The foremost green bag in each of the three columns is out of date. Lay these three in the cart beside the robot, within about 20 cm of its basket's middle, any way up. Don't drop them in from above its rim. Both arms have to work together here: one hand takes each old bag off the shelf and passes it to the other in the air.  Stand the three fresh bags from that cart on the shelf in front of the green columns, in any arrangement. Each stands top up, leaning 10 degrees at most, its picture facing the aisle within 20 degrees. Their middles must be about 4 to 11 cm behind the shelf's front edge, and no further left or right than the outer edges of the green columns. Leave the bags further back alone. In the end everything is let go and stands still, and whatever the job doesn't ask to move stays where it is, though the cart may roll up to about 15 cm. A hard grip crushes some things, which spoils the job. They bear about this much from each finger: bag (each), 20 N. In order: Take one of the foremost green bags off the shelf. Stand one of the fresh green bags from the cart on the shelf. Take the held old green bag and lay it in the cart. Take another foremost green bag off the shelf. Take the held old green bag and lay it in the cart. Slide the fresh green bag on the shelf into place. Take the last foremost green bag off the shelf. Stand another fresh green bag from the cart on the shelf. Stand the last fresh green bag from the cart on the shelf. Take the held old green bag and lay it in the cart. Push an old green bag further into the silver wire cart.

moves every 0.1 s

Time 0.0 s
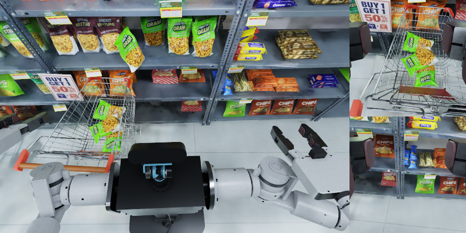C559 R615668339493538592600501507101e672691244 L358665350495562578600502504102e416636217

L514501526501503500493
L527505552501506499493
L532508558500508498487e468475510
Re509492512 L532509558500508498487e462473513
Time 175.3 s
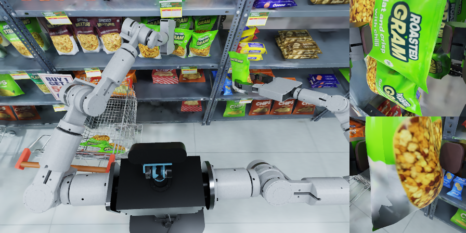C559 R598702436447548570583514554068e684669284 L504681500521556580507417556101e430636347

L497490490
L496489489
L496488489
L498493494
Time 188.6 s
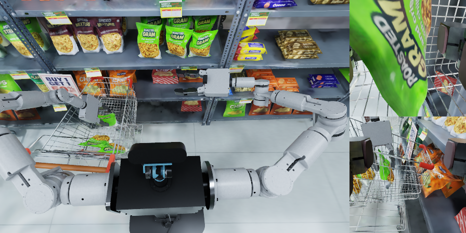C559 R507709434403520516514487598101e658658353 L382799426517595525504474597091e341636343

L493503497
L495501498
L497501499
hold
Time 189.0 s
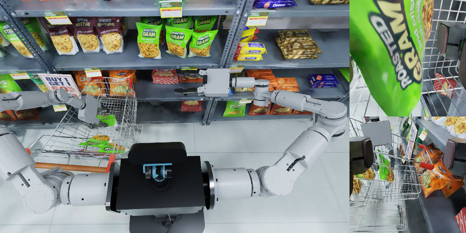C559 R507709434403520516514487598101e658658353 L380799426516596524503475597091e341636343

hold
hold
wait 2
L499488499500500500510
L499476499500500500510
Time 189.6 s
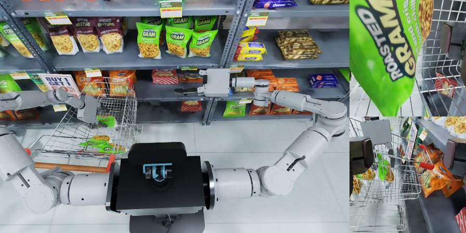C559 R507709434403520516514487598101e658658353 L380796425516596524503476597101e341634341

L498471500
L498471500
L498471501
L498471500
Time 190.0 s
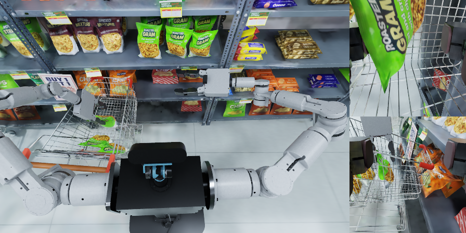C559 R507709434403520516514487598101e658658353 L380784424517596523503476597101e342628335

L498472500
L498472500
L498468499499500501500
L498464498497500501500
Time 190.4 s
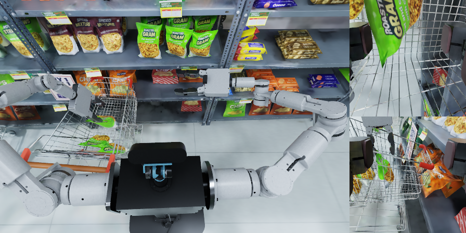C559 R507709434403520516514487598101e658658353 L379772422516596521504478598101e345622330

L501461491494500503500
L503460483491500505500
L508477470490501505500
L512494458489500506500
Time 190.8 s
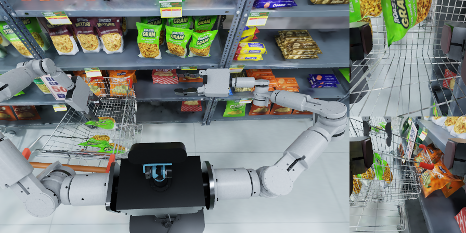C559 R507709434403520516514487598101e658658353 L382759412510599507504492600101e355616329

L513500452488500506500
L513502453488501506500
L513504453489501505500
L513507452490500505500
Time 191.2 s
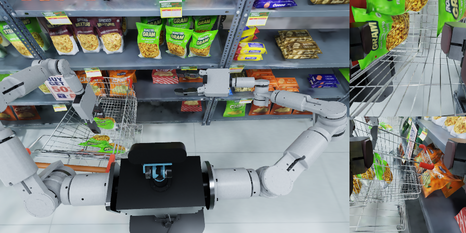C559 R507709434403520516514487598101e658658353 L389761391503599489505511599101e366614331

L509513460493500503500
L506517470497501502500
L505520472
L504521474
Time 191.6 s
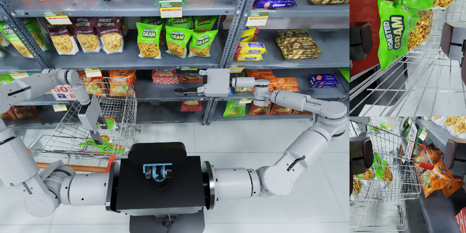C559 R507709434403520516514487598101e658658353 L393769377501599484505516599101e369612331

L502512485e494501499
L500503495e495502501
hold
hold
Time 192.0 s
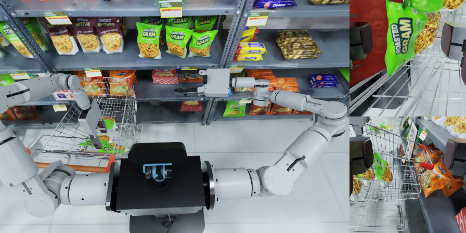C559 R507709434403520516514487598101e658658353 L392771373500599483505517598101e368612330

hold
L518502496501499498500
L537505492502499497500
L542506490502500497500
L542506490502500497500
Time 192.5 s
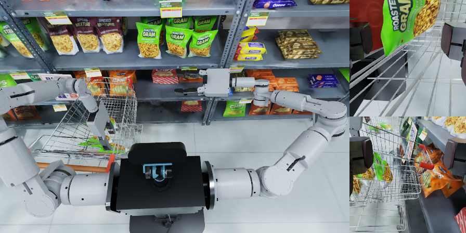C559 R507709434403520516514487598101e658658353 L407773372504599487504513599101e372611330

L541508490503500497500
L540511490503500497500
L524515493
L509518497
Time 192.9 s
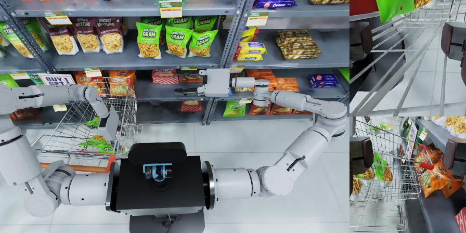C559 R507709434403520516514487598101e658658353 L422777370508599491504509600101e377611332

L504519499e499510516
L502520499e497511516
L501512499
L500503499
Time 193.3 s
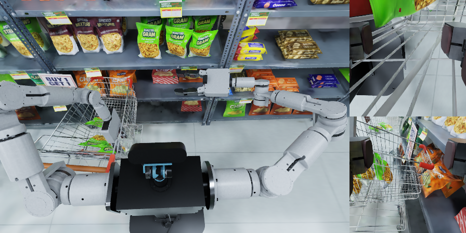C559 R507709434403520516514487598101e658658353 L421784370507599490504510599101e377615337

hold
hold
L499503500
L498507500
L497508499
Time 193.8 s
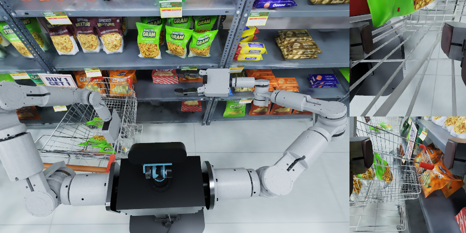C559 R507709434403520516514487598101e658658353 L422786370508599490504509599101e377615338

L497508499
L497509501
L497509502
L497508504
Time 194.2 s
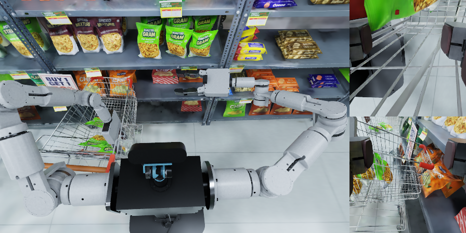C559 R507709434403520516514487598101e658658353 L421789370508599490504510599101e376617340

L497508506501500500500e493506507
L496506509503500499500e491503502
L500500500500500500500
L500500500500500500500
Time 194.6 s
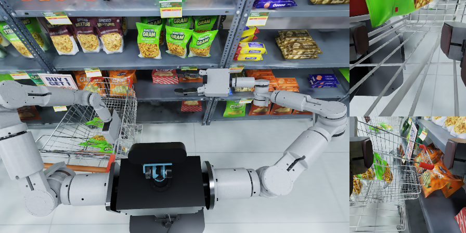C559 R507709434403520516514487598101e658658353 L422789371509599491504509600101e376617340

L496504506
L500500497
hold
hold
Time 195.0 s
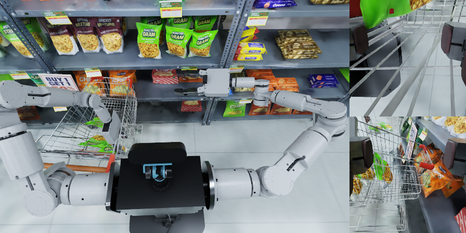C559 R507709434403520516514487598101e658658353 L421790372509599492503508600101e375617340

hold
hold
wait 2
L499496500
L498492500
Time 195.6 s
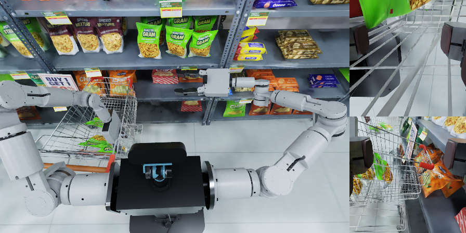C559 R507709434403520516514487598101e658658353 L421789372509599493504507600101e375617339

L496495503
L494499505
L494500508501500500500
L496501509502500501500
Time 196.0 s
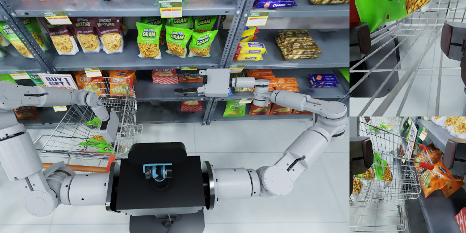C559 R507709434403520516514487598101e658658353 L419788374509599494504506600101e374616338

L497501510503501501500
L497500510503501501500e497501501
L498500505
L501500502
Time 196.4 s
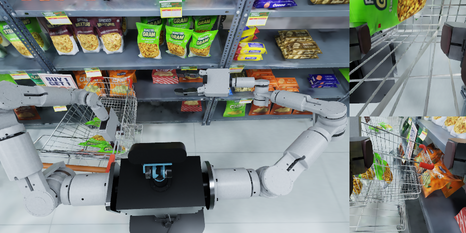C559 R507709434403520516514487598101e658658353 L416788377506600496505503600101e374616338

hold
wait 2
L505492496502500500500
L509484492503500501500
L511487488
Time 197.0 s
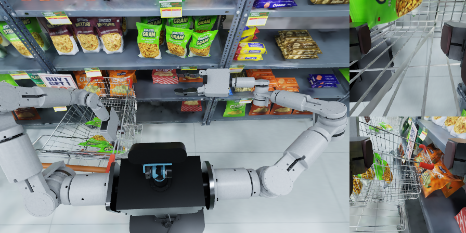C559 R507709434403520516514487598101e658658353 L419784377506600500504500600101e375613335

L512494484
L512498482
L512499483
L506504490
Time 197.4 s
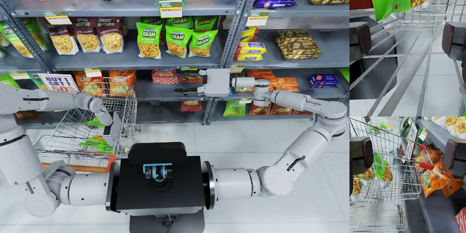C559 R507709434403520516514487598101e658658353 L423784370505600500503500600102e379611332

L501509498
L500511500
L500512499e497507511
L500507499e496505508
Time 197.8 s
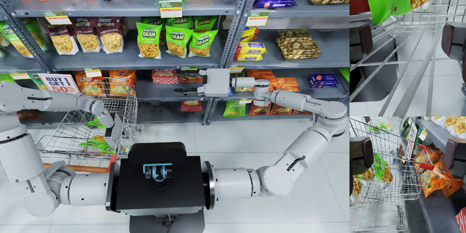C559 R507709434403520516514487598101e658658353 L424788369505600500504500600100e380612335

hold
hold
hold
L500503500502500500500
L500506501
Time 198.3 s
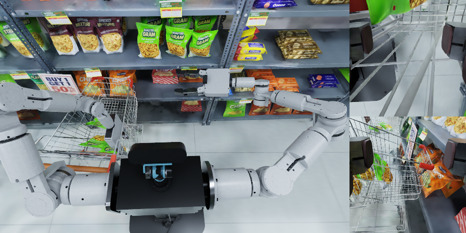C559 R507709434403520516514487598101e658658353 L424789370506600501503499600101e380613335

L499507500502500500500
L500508500503500500500
L500500500500500500500
L500500500500500500500
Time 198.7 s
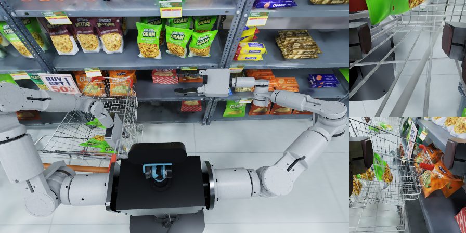C559 R507709434403520516514487598101e658658353 L424788370506600502503498600101e379612334

hold
hold
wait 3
L497490501
L493480502
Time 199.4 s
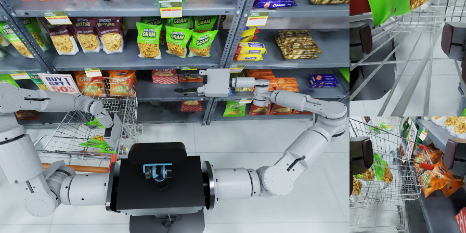C559 R507709434403520516514487598101e658658353 L423785370506600501502499600101e378612334

L495488522500498500500
L499498540499496499500
L499503544499496499500e495518526
L499504543499496500500
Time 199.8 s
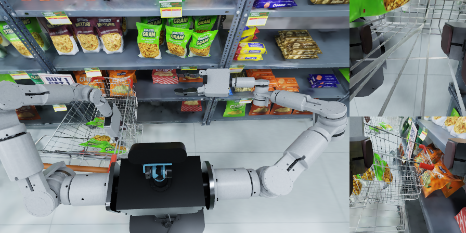C559 R507709434403520516514487598101e658658353 L421783386507600501497499600101e376616339

L500511539499496500500
L500519534499497499500
L500529518
L501536504
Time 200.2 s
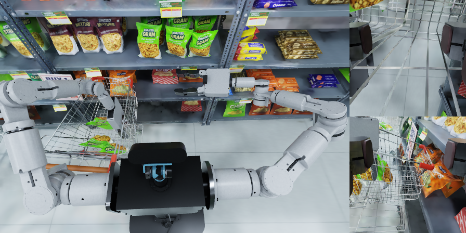C559 R507709434403520516514487598101e658658353 L422792399508600501493499600101e376625349

L500538499
L500538499
L500538498
L500538498
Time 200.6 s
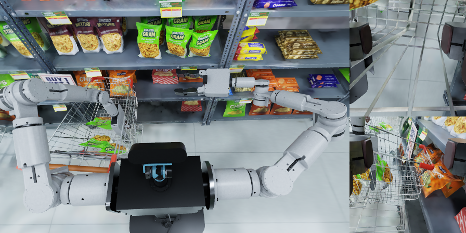C559 R507709434403520516514487598101e658658353 L423808397508600500494501600101e378634357

L500531498
L500524498e510513509
L500521499e510511508
L498520499
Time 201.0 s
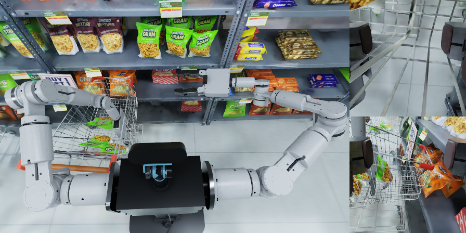C559 R507709434403520516514487598101e658658353 L422819397508600500494501600101e381641362

L499520498
L500520498
L495511499500503501500
L491503500500505501500
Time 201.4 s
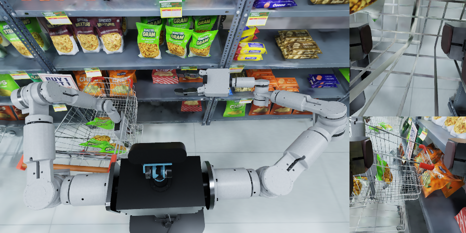C559 R507709434403520516514487598101e658658353 L421825397508600499497501600101e381645365

L490500502501505501500
L489500502501506501500
L489500501500506500500
L490500502500506500500
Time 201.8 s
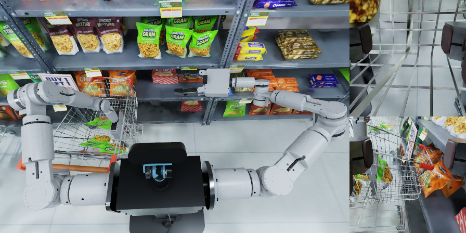C559 R507709434403520516514487598101e658658353 L416825398506600500506499600101e379645365

L494500501500503501500e505497498
Le508496498
hold
hold
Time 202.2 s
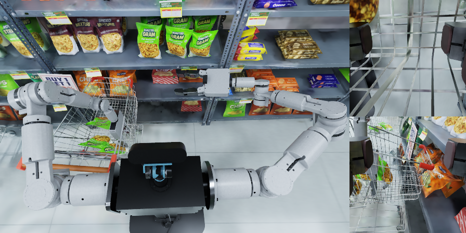C559 R507709434403520516514487598101e658658353 L415825398506600500507500600101e381645365

hold
L512500500500494500500
L523501499500487500500
L518502493500491501500
L509502488500496501500
